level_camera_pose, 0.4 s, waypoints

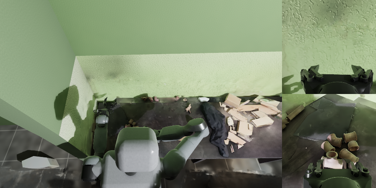R -53 1409 451, -55 76 35, 65 12 75, 50. L -279 1259 735, 11 28 95, 99 1 -12, 89. Camera 1479, 0 85 53, 100 -1 0
R487852363445576535565512575050 L430815434511528595599501488089

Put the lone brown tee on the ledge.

R482858365445576535565512575049
